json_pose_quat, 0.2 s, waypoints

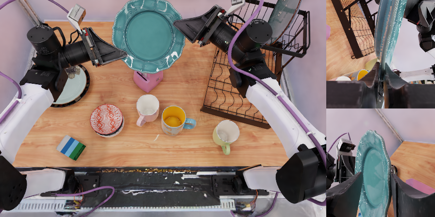R 402 -74 376, 64 75 14, 64 -42 -64, 40. L 349 95 315, 44 -90 -6, -46 -28 84, 5. Camera -28 -12 819, 37 -2 -93, -1 -100 2
{"right": {"position": [0.402, -0.074, 0.376], "rotation": [0.535, -0.653, -0.052, -0.533], "gripper": 0.040}, "left": {"position": [0.349, 0.095, 0.315], "rotation": [0.599, 0.727, -0.039, 0.334], "gripper": 0.005}}

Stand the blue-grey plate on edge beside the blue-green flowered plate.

{"right": {"position": [0.405, -0.065, 0.354], "rotation": [0.524, -0.664, -0.046, -0.532]}, "left": {"position": [0.349, 0.094, 0.312], "rotation": [0.598, 0.729, -0.039, 0.331], "gripper": 0.000}}
